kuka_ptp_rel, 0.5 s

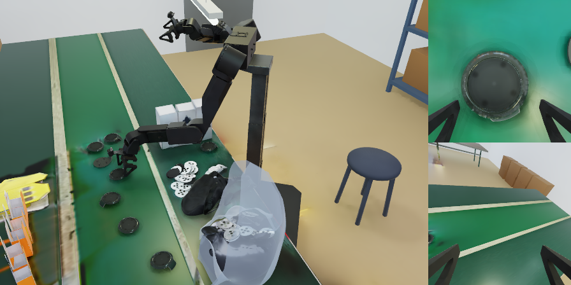R joints -63 46 59 -129 -19 -48 81, 581 -202 530, 96 0 -29, 9 -95 30, 99. L joints 24 -15 0 56 19 34 -54, 604 416 35, 31 29 -90, 68 -73 0, 99. Torso joints 20. Base. Camera -200 1735 1205, 20 -80 -56, -97 -25 0

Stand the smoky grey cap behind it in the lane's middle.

R: GRIP(98.8)
L: PTP_REL {A1 2.47, A2 0.01, A3 0.71, A4 -6.48, A5 1.35, A6 -2.37, A7 3.67}
L: GRIP(99.5)
